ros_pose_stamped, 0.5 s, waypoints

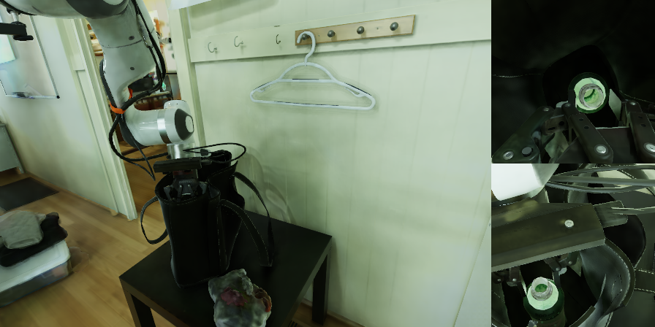R 548 164 -253, -24 -21 -95, -55 84 -4, 46. Camera 80 -410 191, 75 55 -38, 56 -82 -8
pose: {position: {x: 0.5481, y: 0.1640, z: -0.2532}, orientation: {x: 0.278, y: -0.947, z: 0.066, w: 0.147}}
gripper: {position: 0.0460}

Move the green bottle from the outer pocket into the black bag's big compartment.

pose: {position: {x: 0.5399, y: 0.1630, z: -0.1124}, orientation: {x: 0.278, y: -0.946, z: 0.061, w: 0.155}}
gripper: {position: 0.0477}
